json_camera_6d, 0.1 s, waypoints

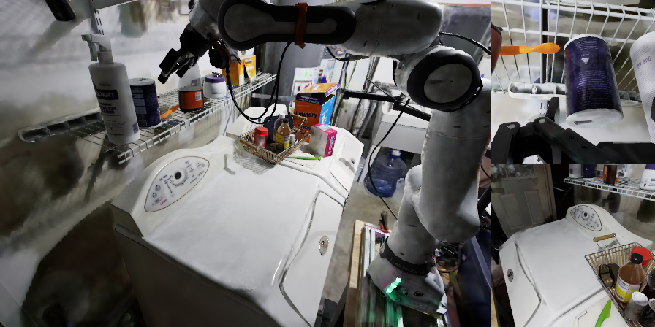R -217 -241 681, -66 53 53, -28 48 -83, 84. Camera 619, 5 -85 -52
{"arm": {"position": [-0.217, -0.241, 0.681], "rotation": [0.696, 0.699, 0.163, -0.284, 0.476, -0.832], "gripper": 0.084}}

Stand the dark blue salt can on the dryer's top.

{"arm": {"position": [-0.228, -0.246, 0.681], "rotation": [0.703, 0.694, 0.155, -0.295, 0.483, -0.825], "gripper": 0.084}}
